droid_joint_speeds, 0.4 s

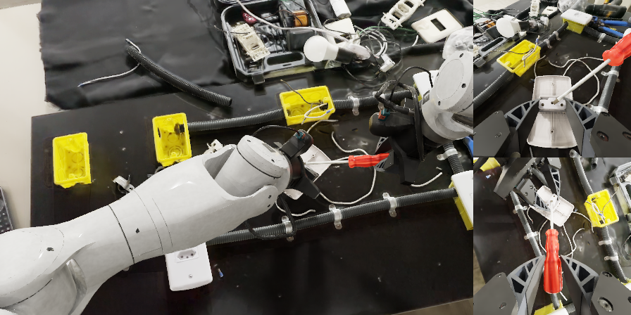R joints 33 -19 -57 -98 40 27 49, 400 -338 147, 13 22 -97, 94 -34 5, 26. L joints 30 -87 -1 -72 -77 40 21, 451 -209 69, 35 -50 -79, -82 -57 0, 46. Camera 111 -12 860, 43 -9 -90, -20 -98 0

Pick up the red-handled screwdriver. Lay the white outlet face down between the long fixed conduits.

[-0.06, -0.02, 0.00, 0.02, 0.02, -0.03, -0.05, 1.00, 0.00, 0.00, 0.00, 0.00, 0.00, 0.00, 0.00, 1.00]
